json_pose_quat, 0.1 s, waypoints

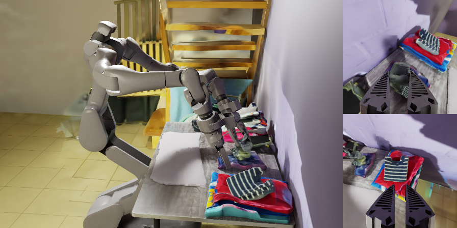R 443 -433 208, 36 19 -91, 31 -95 -8, 36. L 542 -26 124, 46 -50 -74, -76 -64 -4, 69. Base. Camera 378 -1748 892, -11 93 -34, 99 12 0
{"right": {"position": [0.443, -0.433, 0.208], "rotation": [0.071, -0.967, -0.145, -0.196], "gripper": 0.036}, "left": {"position": [0.542, -0.026, 0.124], "rotation": [0.135, 0.842, -0.400, 0.336], "gripper": 0.069}, "base": [0.000, 0.000, 0.000]}

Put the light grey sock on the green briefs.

{"right": {"position": [0.443, -0.433, 0.209], "rotation": [0.071, -0.966, -0.145, -0.200], "gripper": 0.038}, "left": {"position": [0.538, -0.019, 0.119], "rotation": [0.133, 0.839, -0.406, 0.336], "gripper": 0.028}, "base": [0.000, -0.001, 0.000]}
